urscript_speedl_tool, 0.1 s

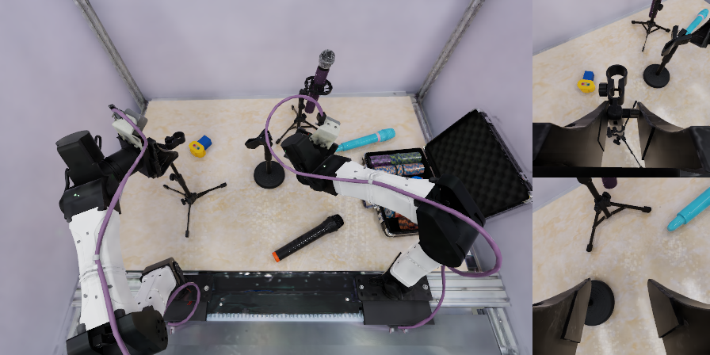R 97 704 482, 16 47 87, 91 27 -32, 70. L -268 558 393, 52 31 79, 84 -4 -54, 38. Camera 862, -3 87 49, 100 4 0

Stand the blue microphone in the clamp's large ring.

speedl(in_tool([0.053, 0.035, 0.084, -0.44, -0.20, 0.20]), a=5) # right
rq_move(55) # right
speedl(in_tool([-0.016, -0.078, -0.011, 0.20, 0.01, -0.05]), a=5) # left
rq_move(181) # left
